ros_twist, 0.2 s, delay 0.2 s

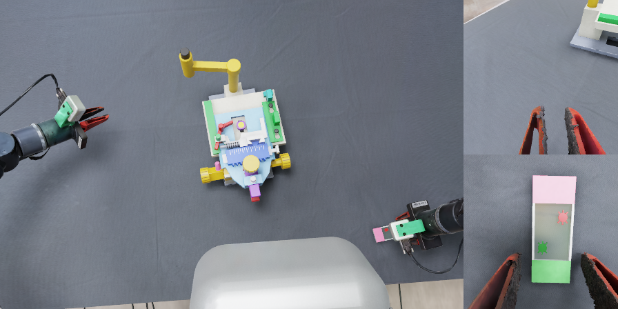R 207 -388 24, -4 26 -96, 99 11 -1, 45. L 541 320 130, 45 -78 -45, -87 -48 -3, 19. Camera 169 47 1035, 26 -3 -97, -10 -99 0

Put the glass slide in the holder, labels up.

right_twist: {linear: {x: 0.002, y: 0.002, z: -0.009}, angular: {x: 0.00, y: 0.00, z: 0.00}}
right_gripper: {position: 0.044}
left_twist: {linear: {x: 0.000, y: 0.000, z: 0.000}, angular: {x: 0.00, y: 0.00, z: 0.00}}
left_gripper: {position: 0.018}
